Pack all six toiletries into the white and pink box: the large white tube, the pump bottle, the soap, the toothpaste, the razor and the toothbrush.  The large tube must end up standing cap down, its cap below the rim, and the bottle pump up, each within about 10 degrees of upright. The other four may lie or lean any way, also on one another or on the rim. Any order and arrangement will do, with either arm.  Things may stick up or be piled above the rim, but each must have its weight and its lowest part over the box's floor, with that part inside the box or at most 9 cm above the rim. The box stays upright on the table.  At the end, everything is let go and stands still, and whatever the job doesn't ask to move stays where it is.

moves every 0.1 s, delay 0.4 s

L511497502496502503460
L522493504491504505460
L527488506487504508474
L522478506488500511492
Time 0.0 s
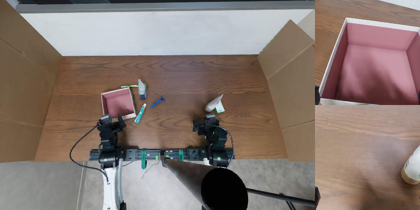C571 R564693297491551585599498512092 L430690299476542587594489531093

L520477508489499512500
L521477510490500511500
L523482514490501510500
L526486516489504509500
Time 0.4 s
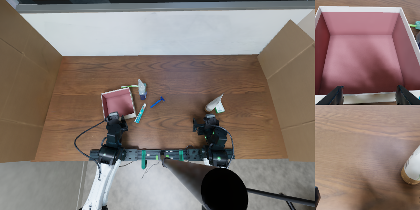C571 R564693297491551585599498512092 L442691300486556581598500518046

L527494517488507509500
L529498517488509508500
L530504518487512507500
L532508518485514506500
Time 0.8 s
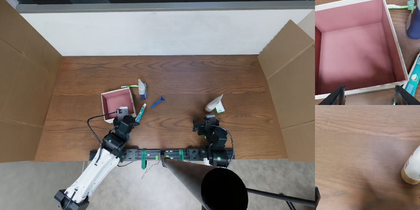C571 R564693297491551585599498512092 L451689302482568571598515510046

L532511518484517505500
L533513519484518504500
L531513518486518503500
L528512516488516502500
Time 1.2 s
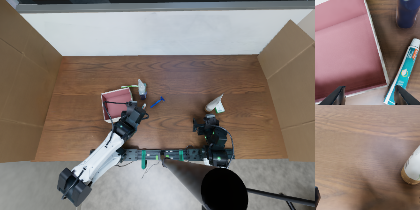C571 R564693297491551585599498512092 L459693307480578559597526498046

L524508515491514501500
L517502513495510500500
L515501513497508499500
L513500513497507499500
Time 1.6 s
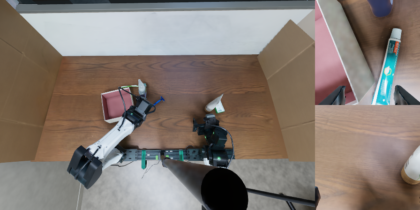C571 R564693297491551585599498512092 L467699311484587546593529478046

L513501513497507499500
L512500512498506499500
L512500512498506499500
L512500512499505499500
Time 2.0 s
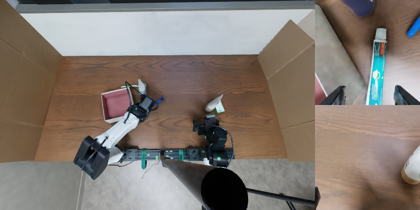C571 R564693297491551585599498512092 L471702313486590541591528469046

L511500512499505499500
L510499511499504500500
L509497511500504499500
L507495509501503499500
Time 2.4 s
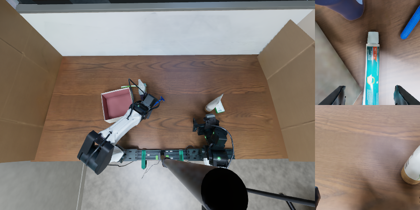C571 R564693297491551585599498512092 L474704315488592538589527464046

L505495507
L505495508
L505495508
L505495508
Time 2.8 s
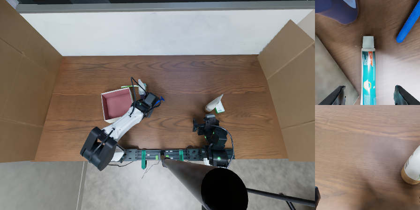C571 R564693297491551585599498512092 L475705316488592536588527461046

L504496506
L502498504
L501500502
hold
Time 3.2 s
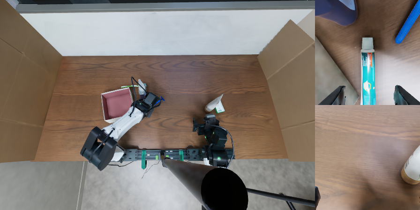C571 R564693297491551585599498512092 L476704317489592537588526461046

hold
hold
L497510505
L494520509
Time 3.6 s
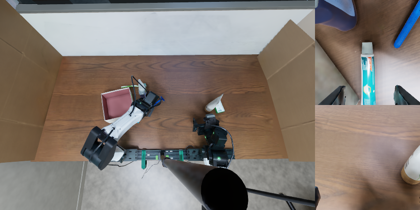C571 R564693297491551585599498512092 L476704317489592537588526460046

L491530508498501501500
L489535501496502503500
L490535496495502503500
L492525493495502503500
L492521492496502503500
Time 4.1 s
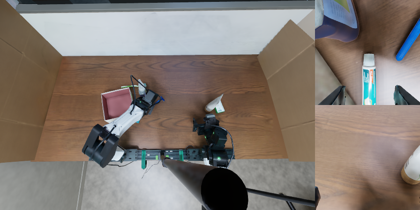C571 R564693297491551585599498512092 L477707323492591542589525462046

L493520493496501502500
L492521493496501502500
L492520491496500502500
L492518491496500502500
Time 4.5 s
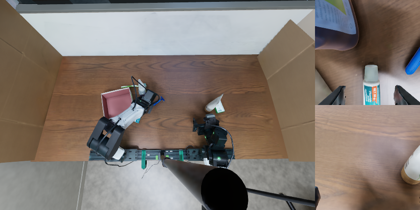C571 R564693297491551585599498512092 L476713326492591541588526460046

L493518491496500502500
L492519492496500502500
L492518491496501502500
L493515489496501502500
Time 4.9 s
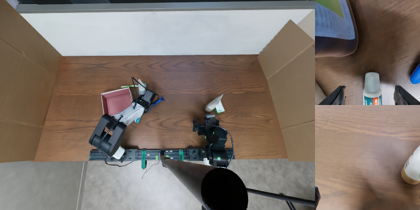C571 R564693297491551585599498512092 L475717327492591541588526460046

L493512488496501502500
L494510487496500502500
L494510488496500502500
L494510488496500502500
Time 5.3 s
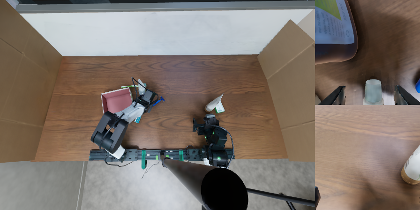C571 R564693297491551585599498512092 L475719328492591541588526460046

L494510488496500502500
L495508490497500502500
L497505493
L499502496
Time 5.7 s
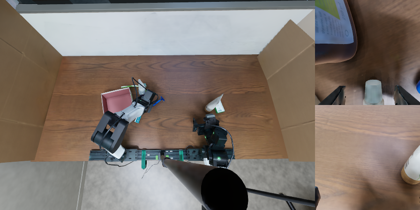C571 R564693297491551585599498512092 L475720328492591540588526460046

L499501498
hold
hold
hold
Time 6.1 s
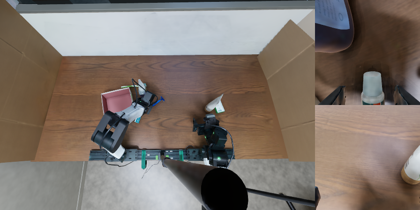C571 R564693297491551585599498512092 L473722326491592538587526459046

hold
L500501500500500500460
L500503500500500500460
L500503500500500500476
L500502500500500500483
L504486496500500500483
L509470491500500500483
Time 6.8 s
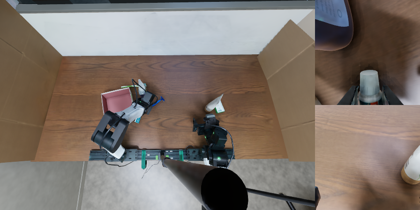C571 R564693297491551585599498512092 L473722325490592538587526459018

L513452490
L520435500507498496490
L509428509511489494490
L494431510510482493490
